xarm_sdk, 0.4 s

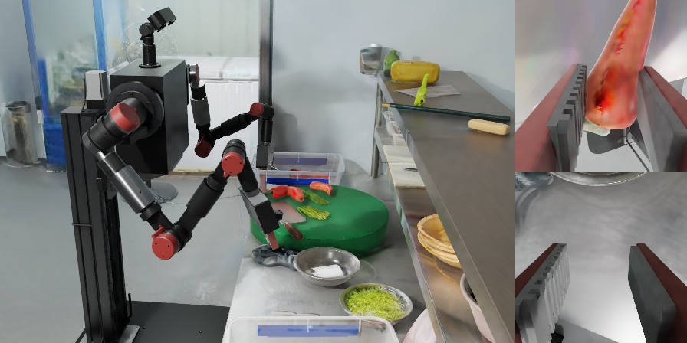R 409 -330 144, 31 14 -94, 42 -91 0, 29. L 316 360 29, -3 -37 -93, -8 -92 37, 22. Camera 527 -1774 875, -10 93 -34, 99 11 0
right.set_servo_cartesian([409.2, -330.5, 143.5, -179.9, -20.0, 24.5])
right.set_gripper_position(349)
left.set_servo_cartesian([316.2, 360.3, 29.4, 158.1, -0.3, -4.8])
left.set_gripper_position(262)

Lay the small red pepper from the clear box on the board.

right.set_gripper_position(345)
left.set_servo_cartesian([316.8, 363.8, 39.6, 158.1, -0.3, -4.8])
left.set_gripper_position(212)
